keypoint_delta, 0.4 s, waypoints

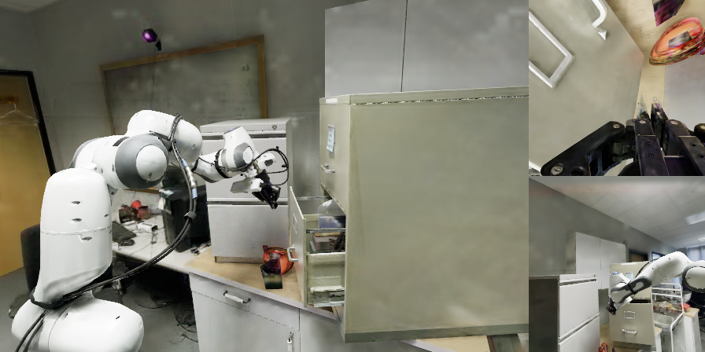R 20 381 1048, 39 89 22, -78 20 60, 10. Camera 752, -1 24 97, 100 5 0

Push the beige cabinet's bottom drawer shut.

R541489484516488513506494512
